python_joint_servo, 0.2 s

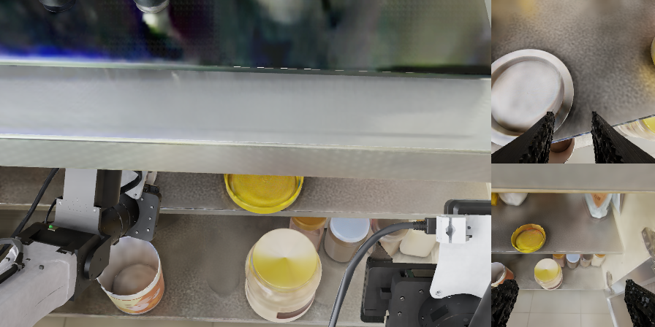R joints -19 51 65 -49 -16 -11, 272 -235 552, 84 0 -55, 0 -100 0, 94. L joints -11 100 57 -1 1 2, 452 94 334, 70 -17 -69, -24 -97 0, 35. Camera 35 -69 1099, 52 2 -85, 3 -100 0
right.servo_j([-0.329, 0.886, 1.139, -0.855, -0.280, -0.197])
right.gripper.move(0.094)
left.servo_j([-0.196, 1.746, 1.001, -0.019, 0.023, 0.032])
left.gripper.move(0.035)

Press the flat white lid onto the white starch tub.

left.servo_j([-0.182, 1.797, 1.099, -0.104, 0.046, 0.053])
left.gripper.move(0.034)
